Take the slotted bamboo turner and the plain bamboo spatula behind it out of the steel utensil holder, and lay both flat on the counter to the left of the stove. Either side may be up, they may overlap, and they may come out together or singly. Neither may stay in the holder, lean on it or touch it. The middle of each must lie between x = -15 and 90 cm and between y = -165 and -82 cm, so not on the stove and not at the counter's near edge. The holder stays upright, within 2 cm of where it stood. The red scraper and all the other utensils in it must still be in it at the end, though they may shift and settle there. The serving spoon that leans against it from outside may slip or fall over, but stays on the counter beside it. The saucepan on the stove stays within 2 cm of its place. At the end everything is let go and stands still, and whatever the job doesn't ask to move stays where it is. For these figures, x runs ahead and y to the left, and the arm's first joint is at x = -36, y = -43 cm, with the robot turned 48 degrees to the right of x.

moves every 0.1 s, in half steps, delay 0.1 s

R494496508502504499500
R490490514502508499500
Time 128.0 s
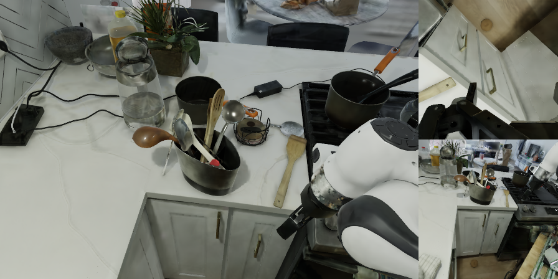C547 R549661335479597511424491435084e633581231

R475476533504518499500
R459464550508526498500
R448452568510534497500
R443448578511538496500
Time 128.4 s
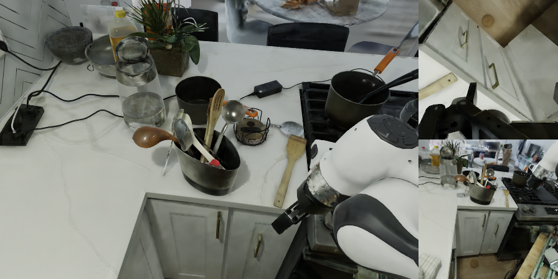C547 R546659337479597514420491441084e631580232

R445452580509536495500
R446452582509536495500
R444452584509538495500
R448454581509536495500
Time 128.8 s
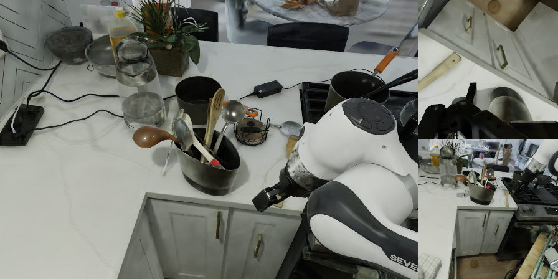C547 R538652346483596522411494456084e622576236

R444452582509536495500
R442450583511538495500
R445450580509536495500
R443450580509536495500
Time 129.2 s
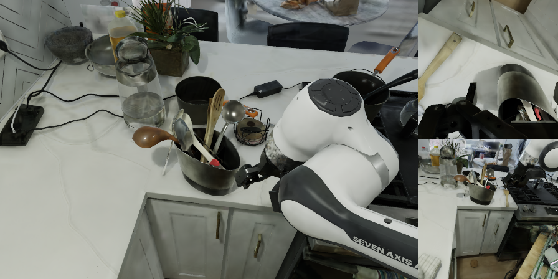C547 R531646356489595529404497472084e613573242

R443448580509538495500
R451454572507534496500
R449452572507536496500
R448450575507538496500
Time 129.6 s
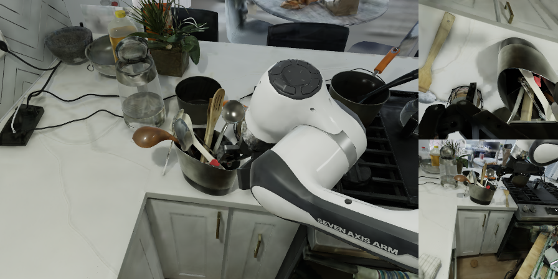C547 R523639365495593536401499488084e605570250

R449450572505536496500
R445448573505538496500
R445446578506538498500
R446448575508536498500
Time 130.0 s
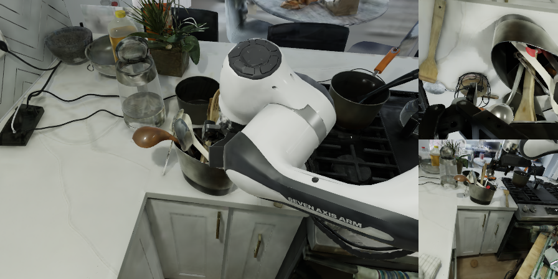C547 R516633374502592540400500505084e598570260

R445448578508538498500
R444450576506538498500
R447452571506534498500
R457462557503526501500
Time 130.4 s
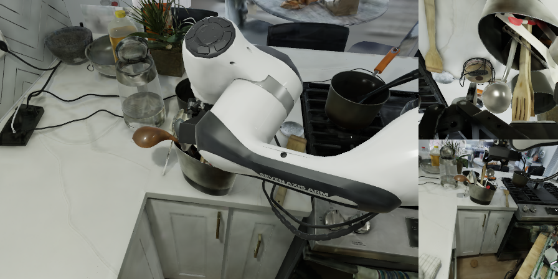C547 R509627383511589544403501522084e592571273

R463468549503524501500
R469470541503520501500
R469470535502518499500
R471474528502516499500
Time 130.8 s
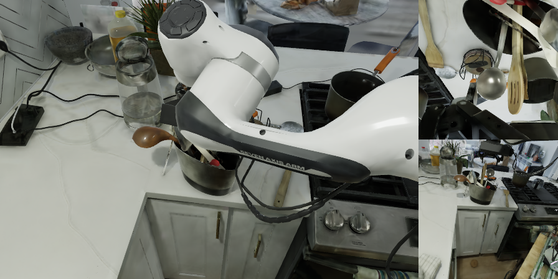C547 R505623390515588544405500533084e588573283

R474478525502514499500
R479482521500512500500
R483482518500512500500
R484482517500510500500
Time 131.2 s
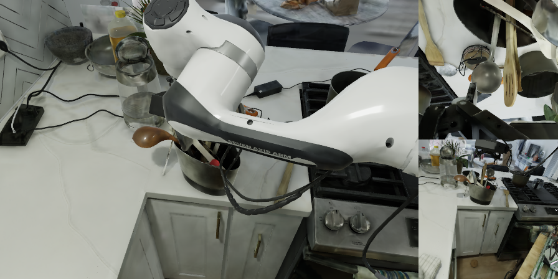C547 R502621393518588544407500538084e584576289

R484480517502510499500
R486484515502510499500
R488486510500508500500
R492490507
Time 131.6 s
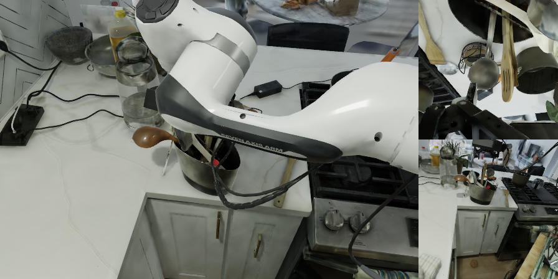C547 R501619395520587544409500541084e582577292

R495490504
R497490503
R498492501
R496494501
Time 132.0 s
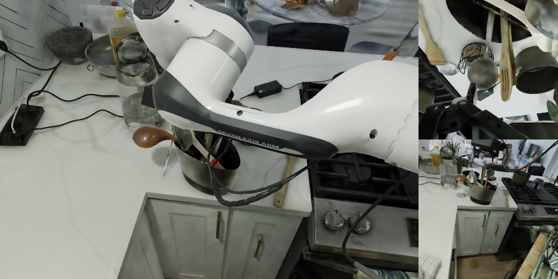C547 R500619395520588544409500542084e581578294

R496496501
hold
hold
hold
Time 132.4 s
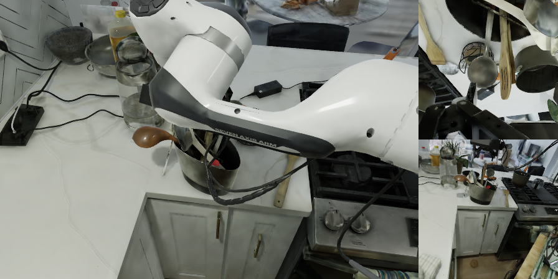C547 R500618396521588543410500543084e581579295

hold
hold
hold
R504506505502498499468
R506514513503498497468
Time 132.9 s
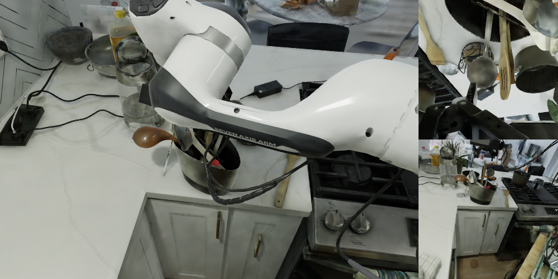C547 R499618396521588543410500543083e580579295

R511534534507498496470
R515554554509496495479
R516572566511494496488
R522580571510494497500
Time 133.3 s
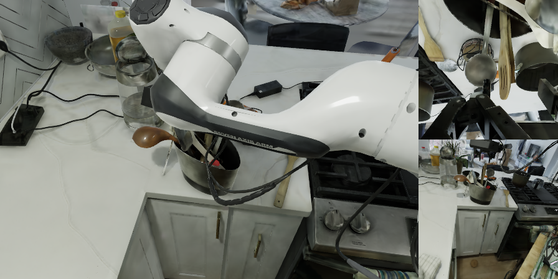C547 R500622400522586546410501543053e580580296

R520560552508496498500
R521554542506498500500
R518546532
R517542528
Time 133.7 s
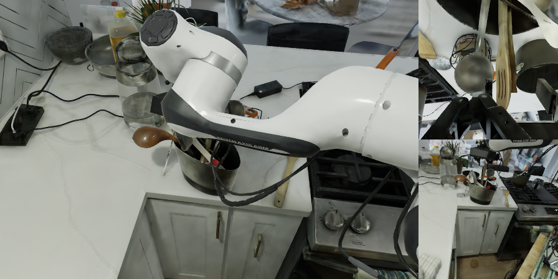C547 R502631408523585548409501542051e580581300

R518542526
R518538524
R517534520
R516528518
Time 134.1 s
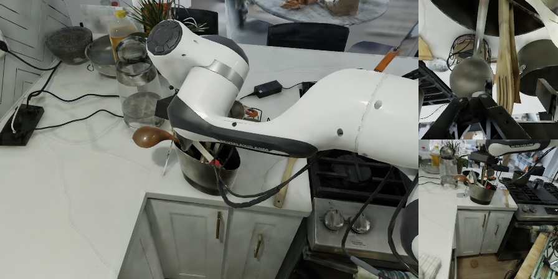C547 R503636411523584548409501542051e580582301

R515524516
R512522513
R512522513
R512522513
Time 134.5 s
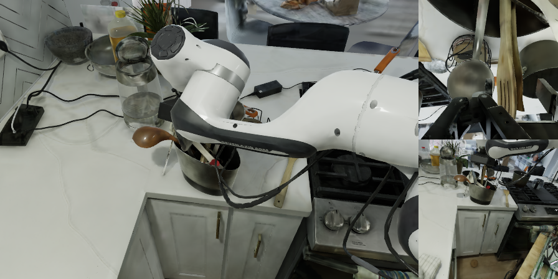C547 R504639413523584548409501542051e580582302

R512520513
R512516511
R511512509
R511508507
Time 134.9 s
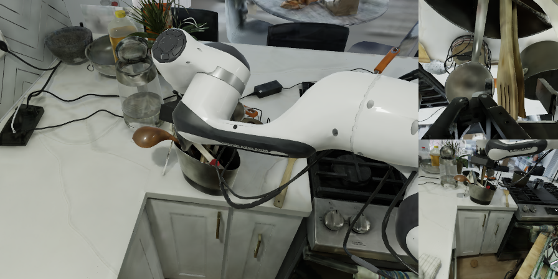C547 R504641414523584549409501542051e580583302

R510506505
R511504503
R510500499
R509496495
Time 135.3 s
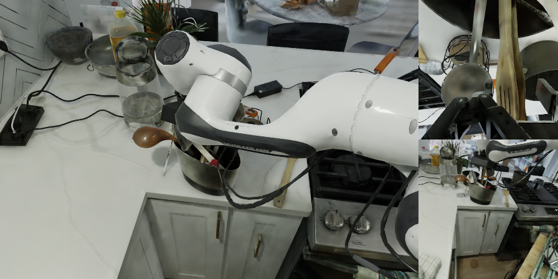C547 R505643415522584549409500541051e581582302

R506492492
R504494492
R503496495
hold
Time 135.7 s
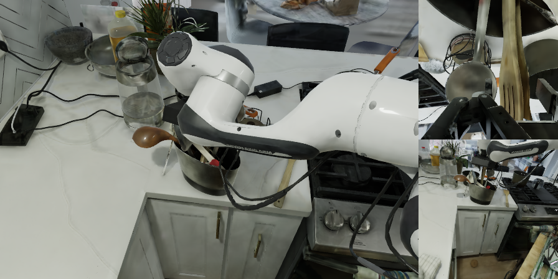C547 R506642415522584550409500541051e581582301

hold
R497504503
R496504501
R496502501
R496502501
R496502501
R496502501
R496502501
R496502501498500501460
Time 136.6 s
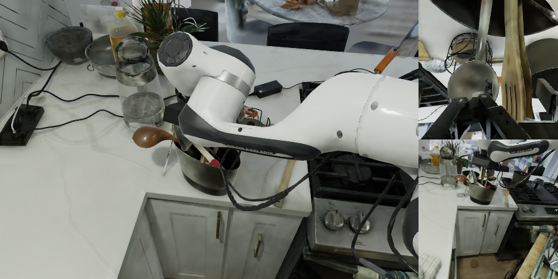C547 R506642414522584550409500541051e582581301

R496502501498500501460
R496502501498500501460
R496502501498500501460
R497500503500500500468
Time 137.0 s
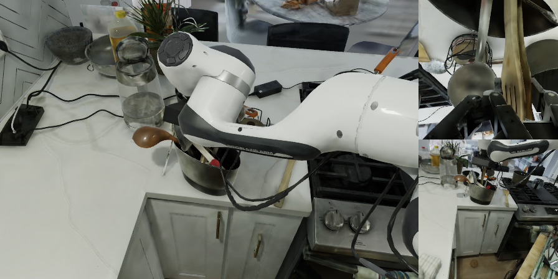C547 R506642414522584550409500541027e582581301

R497500503500500500477
R497500503500498500486
R497500503500498500488
R499500503500498500488
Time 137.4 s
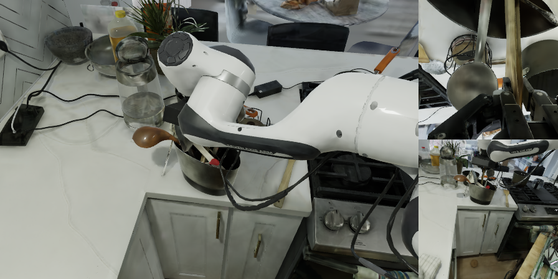C547 R506642414522584550409500541012e582581301

R499500503500498500488
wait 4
R501492504
R502486506502500499490
R505468511506498498490
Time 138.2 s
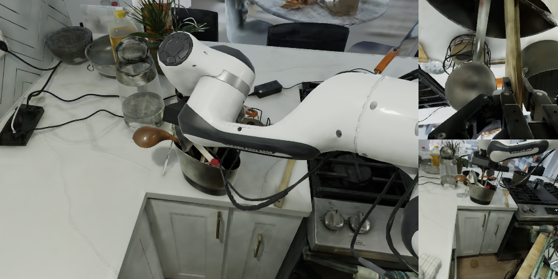C547 R506642414522584550408500540012e582581301

R509450516510498497490
R513426521513494496490
R516406524517494495490
R517388522524490495490
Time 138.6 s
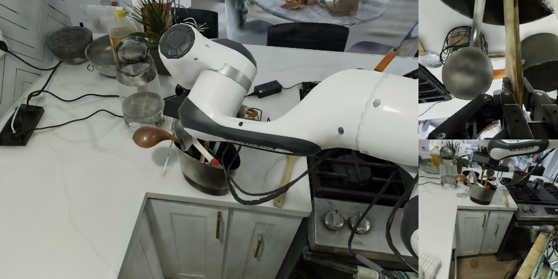C547 R506637417520583552408498538012e582581301

R518374517525488494490
R515362508530482495490
R513356500532480494490
R512350490536474493490
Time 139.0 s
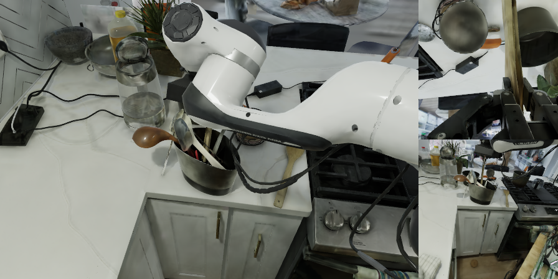C547 R506621421517577562405495531012e583579298

R511348482536472493490
R509352468536468493490
R510358457535468491490
R511366446534468487490
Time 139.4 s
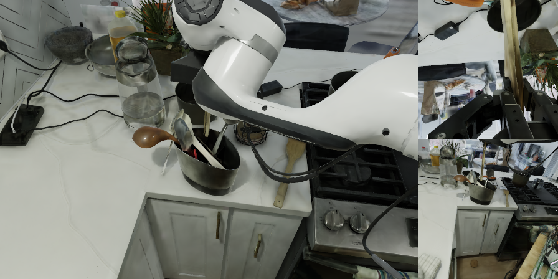C547 R503598421505565576401491514012e587576290

R508372439532468488490
R508388439527470487490
R509404441524472488490
R512436450516480491490
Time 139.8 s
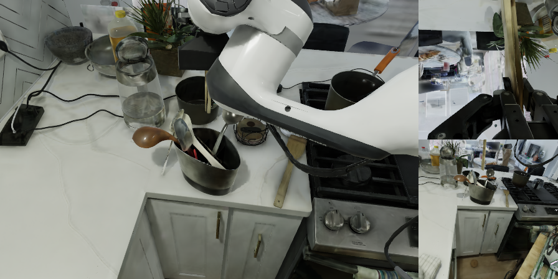C547 R501577416493553585400494496012e591572282

R513460460510486493490
R514484471506492494490
R514500479
R516506483
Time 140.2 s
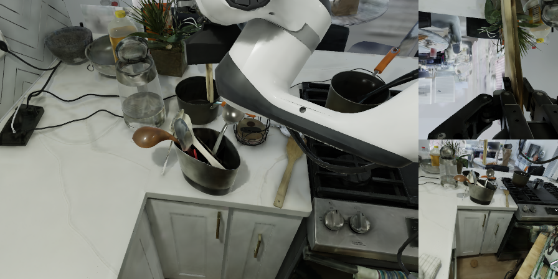C547 R500569412488548587401497488012e593571277

R516508485
R516506483
R516506483
R514504483
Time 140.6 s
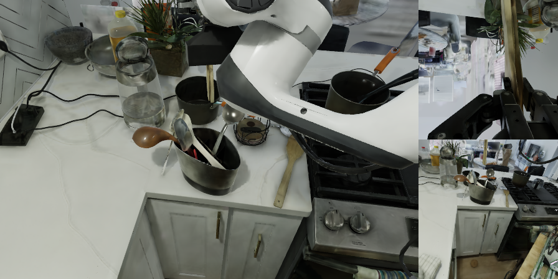C547 R501569412487547587401498487012e593571276

R513504488
R508502491
R503502497
hold
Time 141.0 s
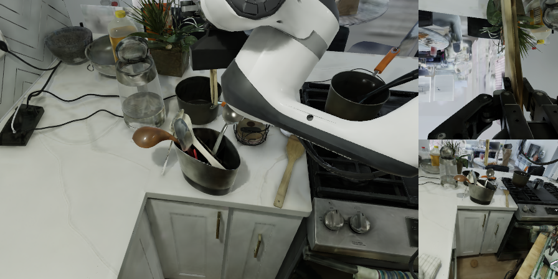C547 R503570409488547587401499487012e594570273

R497500505
R495500506
R495498506
R495498504
R495498504
R495498504
R495498504
R495498504
R489500504499502504490
R482500502499504509490
R462500499498508520490
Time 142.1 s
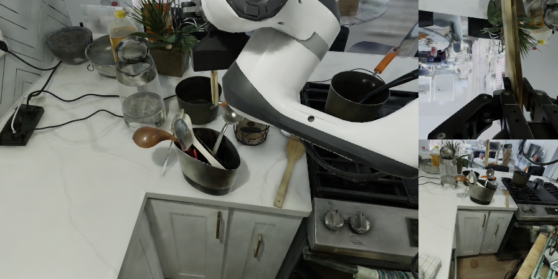C547 R503570409488547587401498488012e594570273

R441500493496512528490
R420502491495518537490
R409502490495522544490
R403508492493524546490
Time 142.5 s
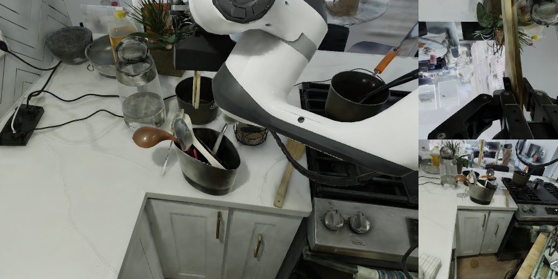C547 R495571408485548587402484492012e592571276

R401510493494526548490
R430506499496520535490
R433518500496520533490
R433528500494520533490
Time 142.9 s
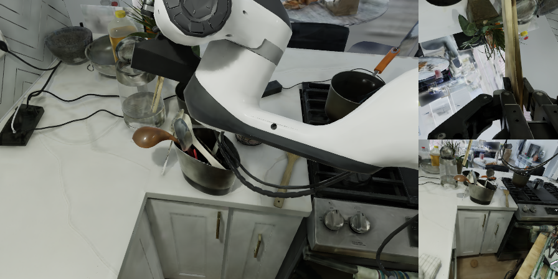C547 R482574406483547586407464501012e588573282

R439528498494520529490
R434540495494518529490
R431546494494518529490
R429552495492518530490
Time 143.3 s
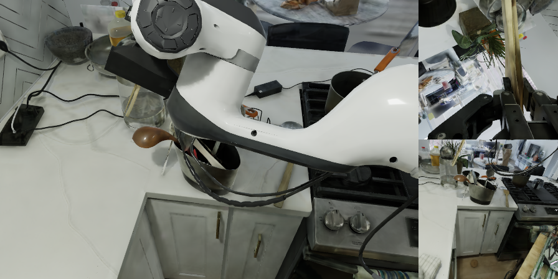C547 R473580406481548586414450509012e584575287

R427556493492518530490
R427556493493518531490
R425556494493518531490
R444538496495514525490
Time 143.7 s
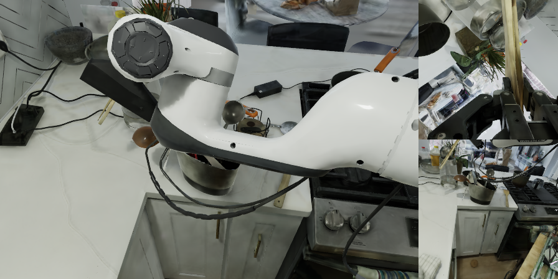C547 R463590404479550584423439517012e579578291

R444538496495514525490
R442540495496516526490
R435546493494518529490
R429556493495518531490
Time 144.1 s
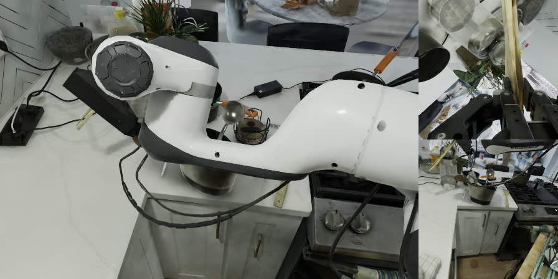C547 R455598403477551583432431524012e575581295

R427562495493518531490
R430562499493518531490
R435564499492518530490
R437564499492518530490
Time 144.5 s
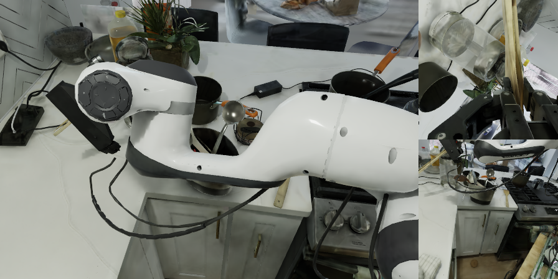C547 R445609401475553581444424533012e569586298

R439566498490518530490
R452544500495514525490
R452546500495514525490
R452550500494514527490
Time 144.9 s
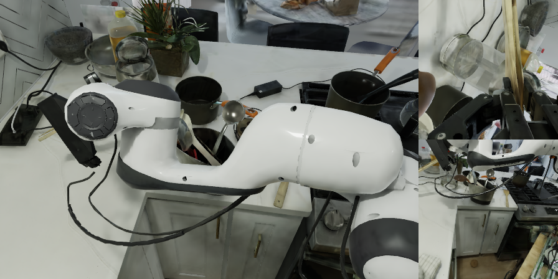C547 R438621400474556579456420542012e563591301

R447560498492516530490
R444570496492516530490
R441574497490516530490
R441574497490516530490
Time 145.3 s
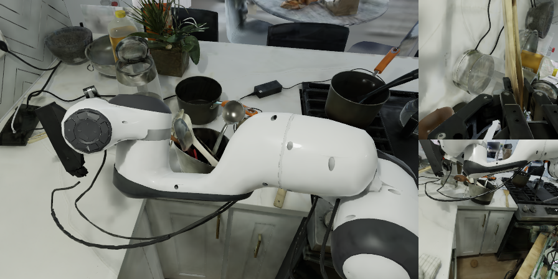C547 R432631399473558577469419550012e559596303

R452550500495512525490
R456550501496512522490
R460556500494512523490
R460564493493514525490e421534415
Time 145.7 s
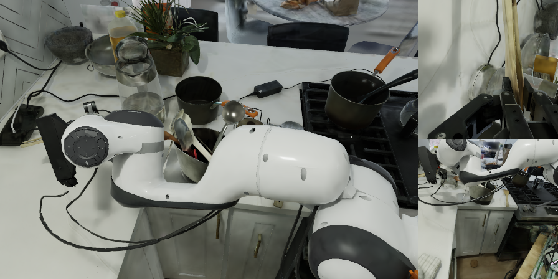C547 R426643400470559575479419555012e554601303

R462572491495514525490e419542414
R467582494495512525490e423548419
R475588495496512522490e433552431
R487592504499510517490
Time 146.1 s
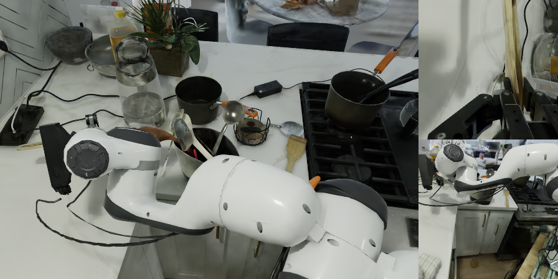C547 R422654399468560573491421561012e544606294

R495594512500508513490
R502594520498508513490
R505566517499508511490
R505564517499508509490
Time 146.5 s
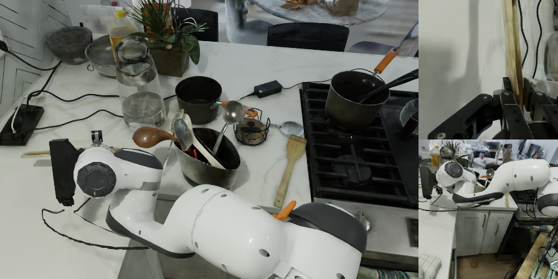C547 R420669400467559573497421562012e537614289

R504562513499508509490
R504562511499508509490e474546485
R503552510499506509490
R500546508500504506490
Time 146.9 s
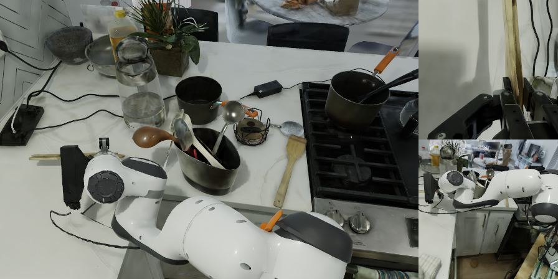C547 R421679403466559574501422563012e534620288

R500538508
R502528508e483534486
R500522508e484534482
R499518504
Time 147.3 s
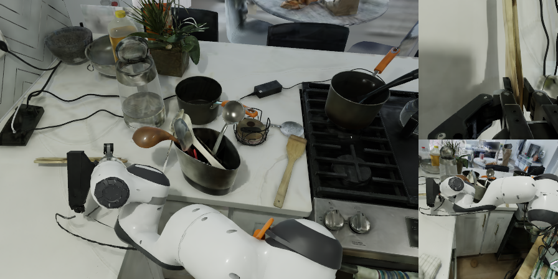C547 R422685405466559573503423563012e532625288

R496518501503502501490
R496512501
R497510503
R497510505e488532489
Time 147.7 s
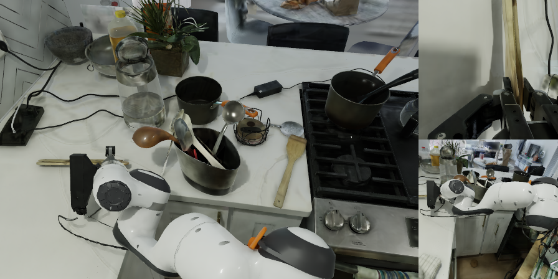C547 R422689405466558574503422563012e530629286

R495508506e487534485
R494506502
R491504499
R493500498
